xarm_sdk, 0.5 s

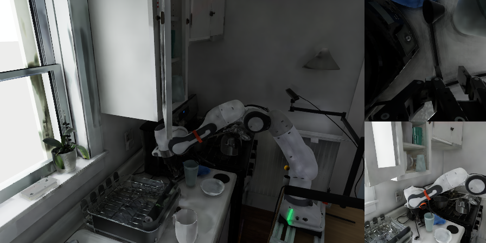R 636 193 58, -14 -20 -97, -83 56 1, 28. Camera -2 1187 879, 47 -80 -37, -86 -51 0
arm.set_servo_cartesian([636.3, 192.6, 58.2, 179.6, -14.3, -124.3])
arm.set_gripper_position(276)

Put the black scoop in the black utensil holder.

arm.set_servo_cartesian([637.4, 171.7, 17.7, 179.8, -14.2, -113.4])
arm.set_gripper_position(262)
